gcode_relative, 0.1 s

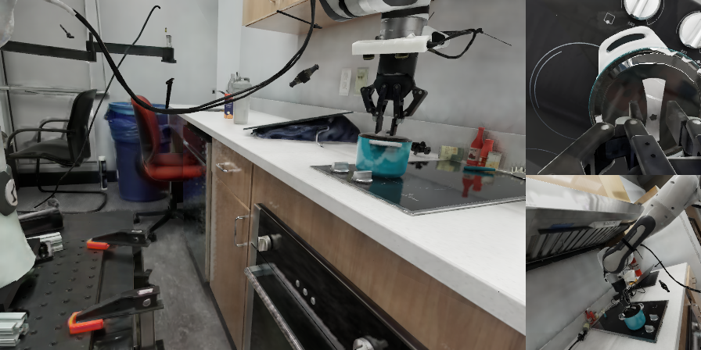R 724 49 101, 0 0 -100, -46 89 0, 29. Camera 204 -479 170, 39 88 -27, 92 -38 6

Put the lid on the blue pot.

G91 G1 X0.1 Y0.1 Z5.7 A-0.2 B-0.1 C-0.4 S44.4
